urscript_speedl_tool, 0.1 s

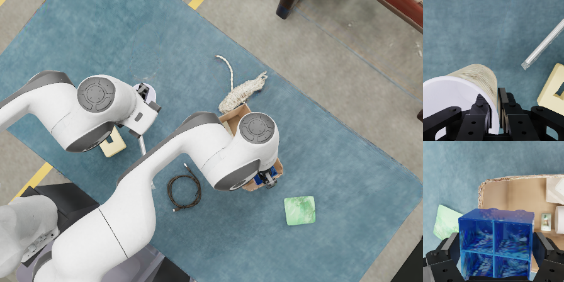R 132 1070 -5, 13 96 -25, -46 28 84, 64. L -198 1048 162, 5 100 8, -60 9 -80, 7. Camera 1307, 0 100 7, 100 0 0

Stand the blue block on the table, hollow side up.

speedl(in_tool([0.072, -0.079, 0.015, 0.02, -0.07, -0.19]), a=5) # right
rq_move(92) # right
speedl(in_tool([0.000, 0.000, 0.000, 0.00, 0.00, 0.00]), a=5) # left
rq_move(234) # left
